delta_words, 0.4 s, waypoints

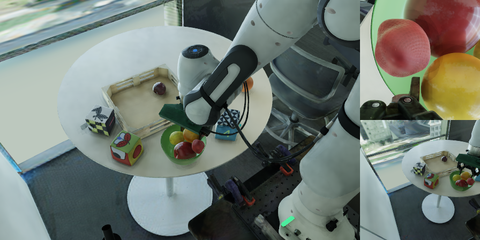R 42 797 615, 0 100 0, -85 0 53, 68. Camera 879, 0 76 64, 100 0 0

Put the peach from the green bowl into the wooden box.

R right 1 near 1 tipaway 0 close 39
